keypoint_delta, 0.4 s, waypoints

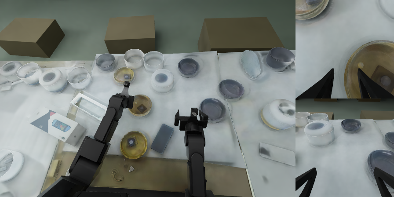R 160 663 307, 6 35 93, 100 -2 -6, 99. L -159 738 431, 14 83 54, 96 1 -26, 41. Camera 786, -6 86 51, 100 7 0

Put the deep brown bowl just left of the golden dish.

L502514501505500496496501499
